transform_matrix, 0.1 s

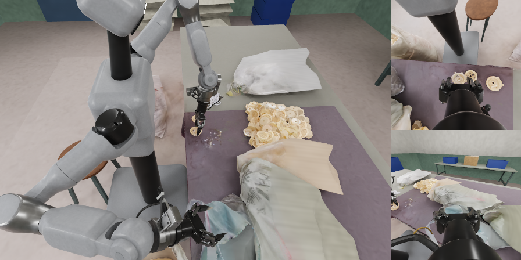R 306 -444 254, 76 33 -56, 40 -92 2, 88. L 278 111 63, -19 -24 -95, -10 97 -22, 58. Camera 216 -725 991, 4 67 -74, 100 -6 0
right matrix: 0.503 0.402 0.765 0.306 0.236 -0.916 0.325 -0.444 0.831 0.017 -0.556 0.254; gripper: 0.088
left matrix: -0.977 -0.100 -0.186 0.278 -0.054 0.970 -0.239 0.111 0.204 -0.223 -0.953 0.063; gripper: 0.058

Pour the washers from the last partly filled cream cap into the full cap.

left matrix: -0.982 0.066 -0.175 0.276 0.107 0.965 -0.238 0.119 0.153 -0.252 -0.955 0.063; gripper: 0.048
